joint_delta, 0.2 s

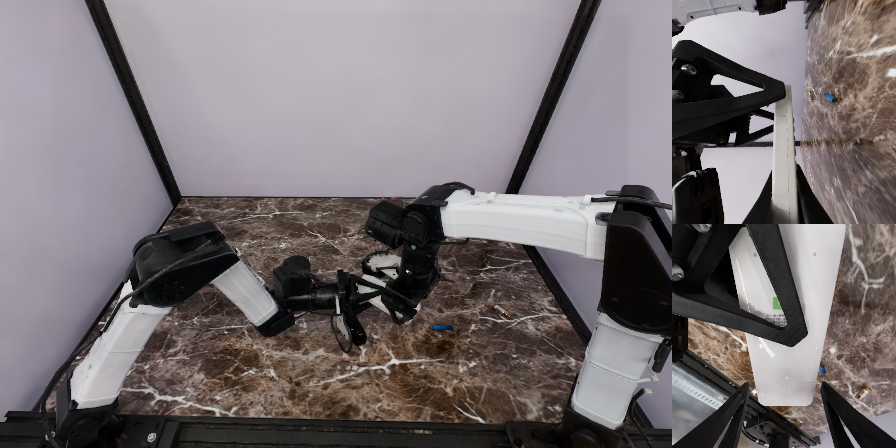R joints 54 104 83 -69 0 -3, 215 -145 113, 0 1 -100, 79 -61 0, 72. L joints -54 134 60 73 32 91, 257 -93 101, 9 -100 0, 0 0 -100, 17. Camera -176 -18 657, 77 3 -64, 3 -100 -1

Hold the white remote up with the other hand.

R500500500500500500491 L500500500500500500483
